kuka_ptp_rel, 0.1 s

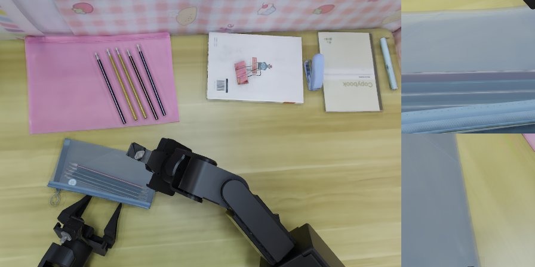R joints -29 13 42 -78 -30 27 50, 458 29 22, 30 62 -73, 90 -44 0, 0. L joints -12 5 9 104 -1 -36 -30, 369 126 14, 80 -38 -47, -43 -90 1, 65. Camera 403 -47 624, 17 -7 -98, -6 -100 6

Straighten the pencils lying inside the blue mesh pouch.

R: PTP_REL {A1 -0.15, A2 -0.07, A3 0.04, A4 0.26, A5 -0.01, A6 0.03, A7 -0.01}
L: GRIP(66.2)
